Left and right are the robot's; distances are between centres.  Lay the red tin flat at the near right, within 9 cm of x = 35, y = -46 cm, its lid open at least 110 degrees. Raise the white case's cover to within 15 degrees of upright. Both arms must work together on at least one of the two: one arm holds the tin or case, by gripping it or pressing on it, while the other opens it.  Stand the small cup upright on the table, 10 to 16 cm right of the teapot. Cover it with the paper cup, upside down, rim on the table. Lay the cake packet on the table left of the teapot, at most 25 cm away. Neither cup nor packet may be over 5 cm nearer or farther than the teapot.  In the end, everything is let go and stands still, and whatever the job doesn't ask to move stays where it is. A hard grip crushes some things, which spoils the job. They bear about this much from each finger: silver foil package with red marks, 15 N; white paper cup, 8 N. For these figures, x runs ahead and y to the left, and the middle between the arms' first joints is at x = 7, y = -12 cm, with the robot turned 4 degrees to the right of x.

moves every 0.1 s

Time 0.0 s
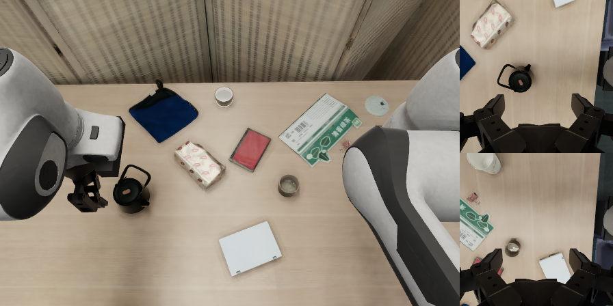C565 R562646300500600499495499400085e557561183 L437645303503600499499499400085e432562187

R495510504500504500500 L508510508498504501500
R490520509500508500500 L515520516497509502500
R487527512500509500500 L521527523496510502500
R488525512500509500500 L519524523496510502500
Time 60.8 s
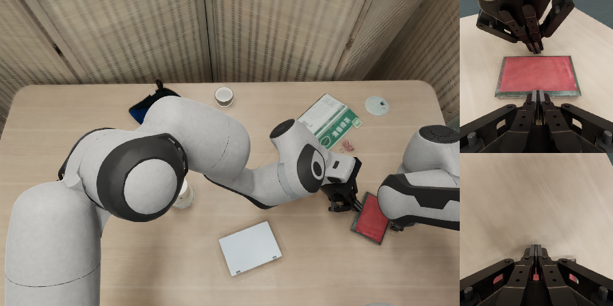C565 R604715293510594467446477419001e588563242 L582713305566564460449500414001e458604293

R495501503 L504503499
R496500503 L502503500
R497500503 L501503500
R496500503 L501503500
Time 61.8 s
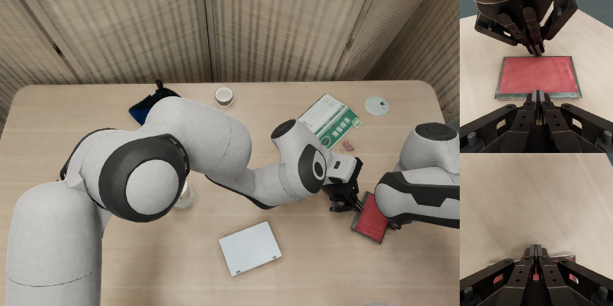C565 R603714294510594466445477419001e587563242 L583713305566564461449500414001e459604293

R497494501 L501503498
R497494501 L502503498
R497493501501500503499 L502503498
R496493501502500504499 L501503498
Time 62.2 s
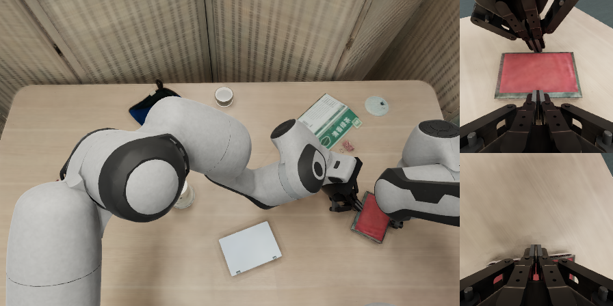C565 R603711294508594467446476419001e584561241 L582713305566564461449500414001e458604293

R496493502505500509499 L500503499
R496494502508500513499 L499502499
R495494502510501517499 L498502499
R495493501510500517499 L498502499
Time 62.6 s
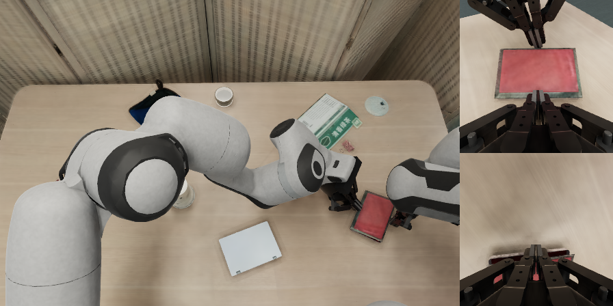C565 R602708295490597478450476417001e581559237 L582713306567563461449500414001e458604293

R494492502510500517499 L496501500
R493492502509500517499 L496501500
R492493503509500517499 L492497502
R492492503509499517499 L488494504
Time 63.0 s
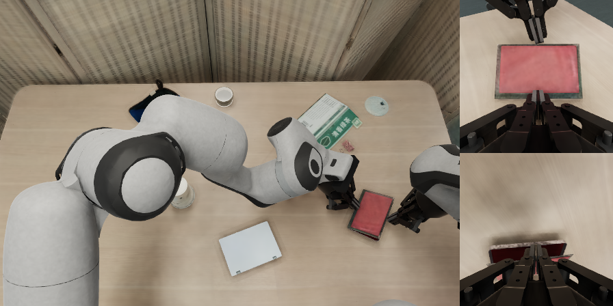C565 R599705296467594491456476413001e581558234 L580713307566564461449500414001e456602293

R491491505510499517499 L481486509
R492491505510500517499 L477479511
R491491506507500512499 L475475511
R489491506504500507499 L476474510
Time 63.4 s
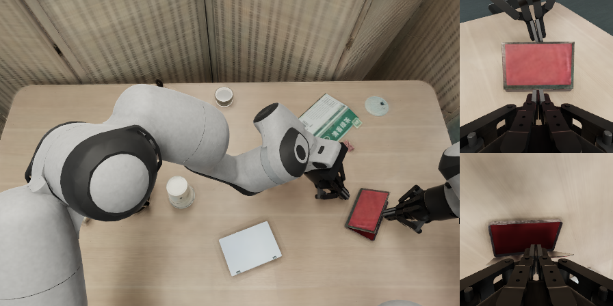C565 R595702299449586502460479411001e584559232 L571704312566564461449500414001e450596292

R491492505501500503499 L482480507
R490493505 L485477506
R490495505 L486474506
R489496506 L486472506
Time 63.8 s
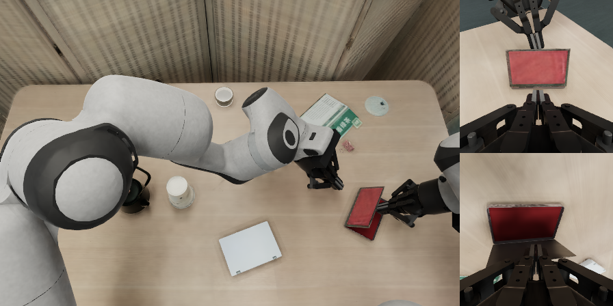C565 R590699302447585503461479410001e581558233 L565694316566564461449500414001e445588288

R485497507 L489474504
R483499508 L494477500
R480503510 L497479500
R481505511 L496480500
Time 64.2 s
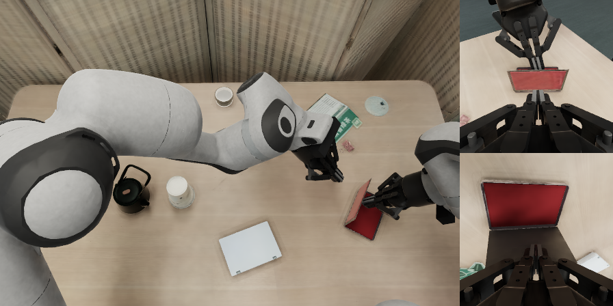C565 R581699306447585502461478410001e579558234 L563685317566564461449500414001e442582284

R483508510 L496486500
R487508508 L497491499
R493507504 L498495499
R496506503 L499496499
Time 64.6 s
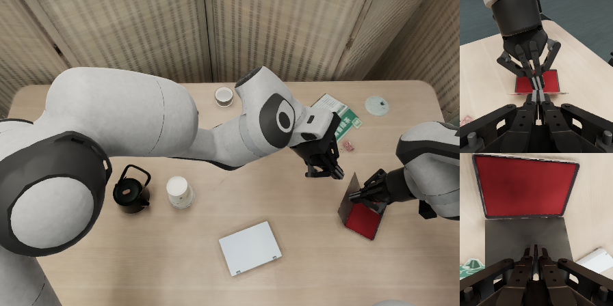C565 R575702310447585503461478411001e582559236 L562681317566564461449500414001e441580282

R497506503 L499496500
R496507503 L499496500
R499505502 L499498500
R502499500 L499498499
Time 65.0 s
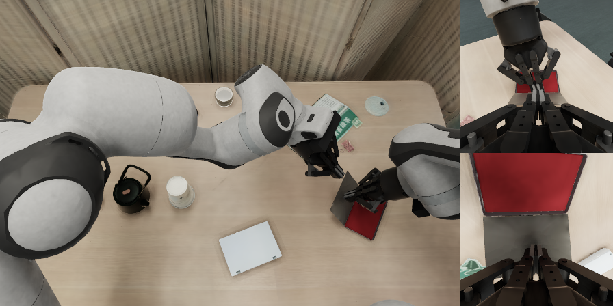C565 R573703311447585503461478411001e585560237 L562680317566564461449500414001e441579281

R503495499 L499498499
R502492499 L499497500
R501492500 L499498500
R502495500 L499498499
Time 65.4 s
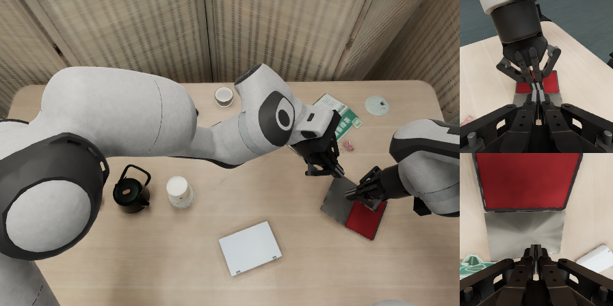C565 R573701311447585503461478411001e581559236 L562680318566564461449500414001e441579281

R503498499
R503500498
R502500498
R502500499
R503500499
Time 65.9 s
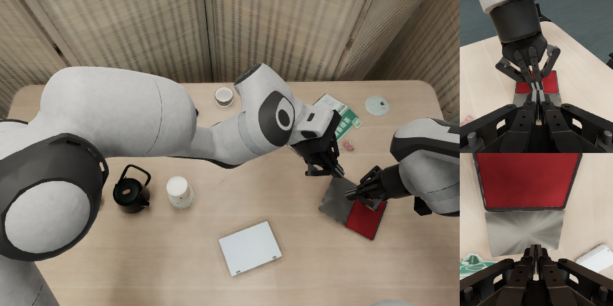C565 R573701311447585503461478411001e581559236 L561679317566564461449500414001e441579281

R503500499
hold
hold
hold
hold
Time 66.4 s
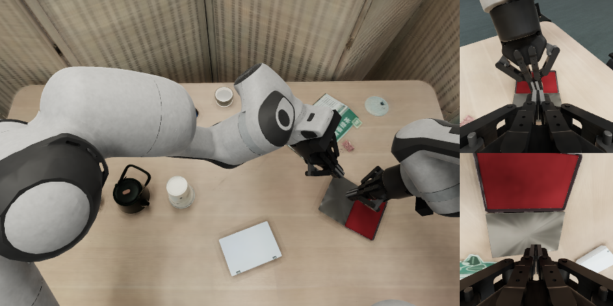C565 R574701311447585503461478411001e579559236 L561679317566564460449500414001e440578280

R499493498499501500499 L490504490502502502540
R497486496498502501499 L480507479504504503540
R496482496497502501499 L473509472506505505540
R496489498 L484504484504503503540
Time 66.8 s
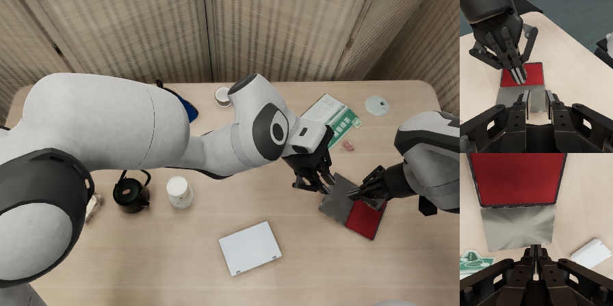C565 R573696310447585501459475412001e571557236 L554682310561569461444502417025e439573275

R489497498496503502499 L485503485505504504540
R480501497494505503499 L481503482507507505540
R477501497493505503499 L475505476508507507540
R475501499493506502499 L477502476509507506539
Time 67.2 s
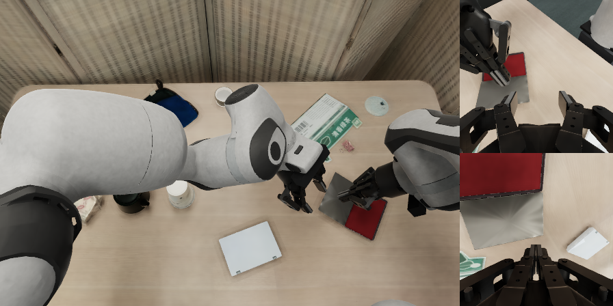C565 R565695309443582497455466417001e569556236 L545683302552577463437505423058e440566265

R474502497491507503499 L478502477509508506531
R475503497492505503499 L477502479508507506523
R474503498492505503499 L478501478508507507515
R475503498492507503499 L478501477509508507506
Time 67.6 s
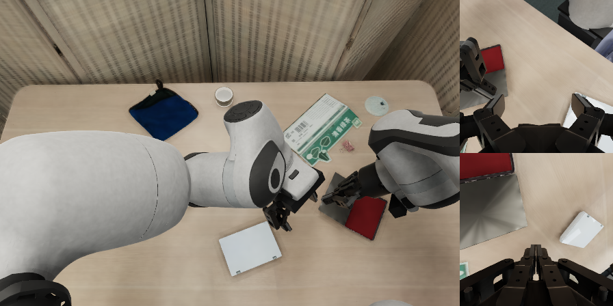C565 R555696307439579492450454427001e571557237 L536684293540586467428508431085e444559249

R476503498493506502499 L479502479508507506500
R473504498492506502499 L480503479509508506500
R469504498490508503499 L479505478510510507500
R476504499493505503499 L485504484508506506500
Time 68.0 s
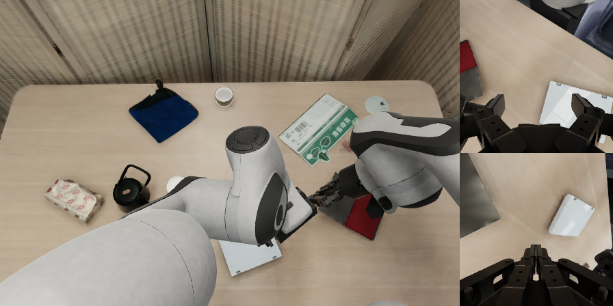C565 R544697306435575488446444437001e573558239 L527686285529592474420509441085e452556229

R478504499493505503499 L489505486508506506500
R473503498490508503499 L486508486509510507500
R476503498493505503499 L486508490508507506500
R479503499494505502499 L492506490508506505500
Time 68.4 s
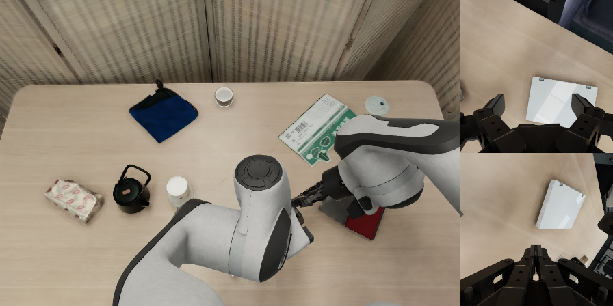C565 R534698306431571485444435449001e579560242 L521690279517597484413507451085e456557213

R480502498493506503499 L495507493507507505500
R476503498493505503499 L491509493508507506500
R486503500496503501499 L496505495505504503500
R490502500497503501499 L498503496504503502500
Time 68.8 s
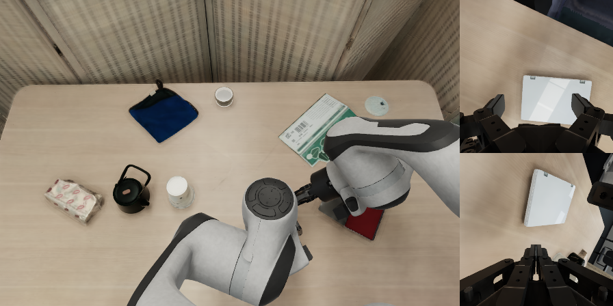C565 R527699305428568483443429458001e581562245 L518692276510599492409506458085e457558208

R490501501496504501499 L498503497503504502500
R487502500496503501499 L497504497504504503500
R489502500498502501499 L498503497504503503500
R492501500498503501499 L499502498503503502500
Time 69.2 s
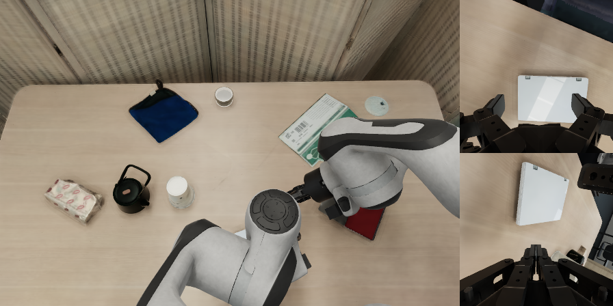C565 R523699305427566482443426463001e582563247 L516694275506600495407504463085e458559205

R494502500498503501499 L499502498503503502500
R492502500498502501499 L499502498503502502500
R491502500498502501499 L498502498503502502500
R494501501 L500501498502502501500
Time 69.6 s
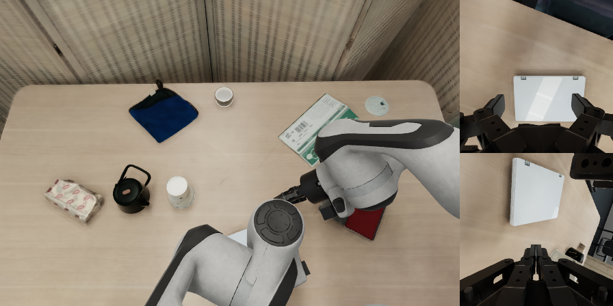C565 R520699304425564482443424468001e583564248 L515695274503600499406502466085e458560203

R498501501
hold
hold
hold
hold
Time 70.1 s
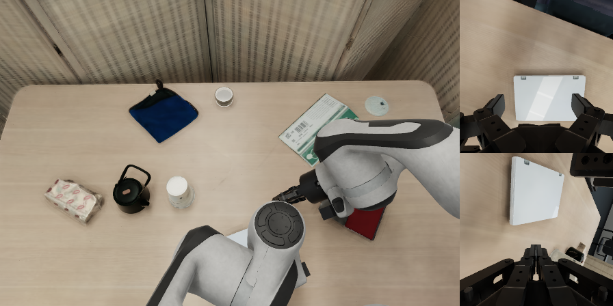C565 R519700305425564483443424468001e583564248 L515695274503600500406503466085e458560203

hold
hold
hold
hold
R494506497501500501499 L501509496501500500460
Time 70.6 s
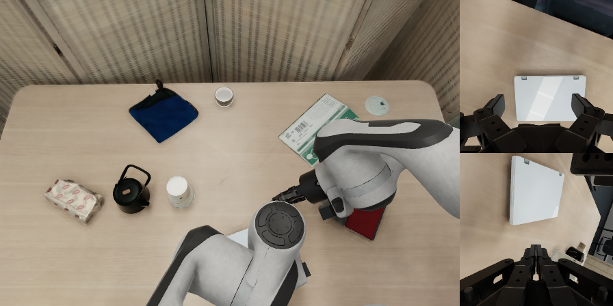C565 R519700305425564483443424468001e584564249 L515695274503600500406503467083e459560203

R488512494503500502499 L503517492502500501460
R485516492505500502499 L504523490502500501460
R487515493505500502499 L504522493502500501460
R487514495505500501499 L504521494502500500460
